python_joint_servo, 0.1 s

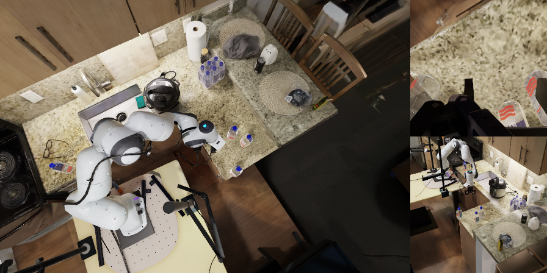R joints -45 43 -31 -115 37 157 16, 612 111 235, 15 -7 -99, 43 90 0, 63. Camera 412 -154 1458, 13 27 -96, 90 -44 0
arm.servo_j([-0.788, 0.758, -0.541, -2.010, 0.638, 2.733, 0.277])
arm.gripper.move(0.063)

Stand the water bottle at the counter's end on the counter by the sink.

arm.servo_j([-0.852, 0.857, -0.645, -1.916, 0.644, 2.706, 0.458])
